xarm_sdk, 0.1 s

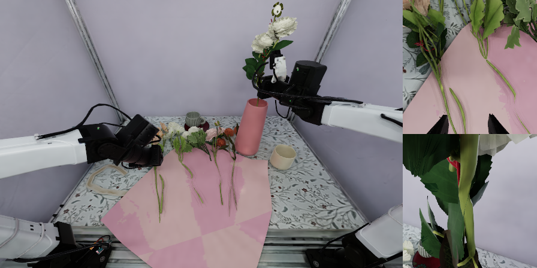R 486 -203 367, 93 36 -2, 36 -93 2, 2. L 272 190 151, 55 -15 -82, -2 -99 17, 39. Camera -91 8 579, 77 2 -64, 2 -100 -1
right.set_servo_cartesian([486.1, -203.4, 367.1, 127.7, -88.3, 73.4])
right.set_gripper_position(15)
left.set_servo_cartesian([272.0, 189.7, 151.1, 168.6, -32.7, 5.1])
left.set_gripper_position(358)

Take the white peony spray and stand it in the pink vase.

right.set_servo_cartesian([491.4, -197.9, 332.2, 150.4, -84.4, 50.7])
right.set_gripper_position(0)
left.set_servo_cartesian([266.3, 201.6, 136.0, 174.4, -26.8, 10.2])
left.set_gripper_position(361)
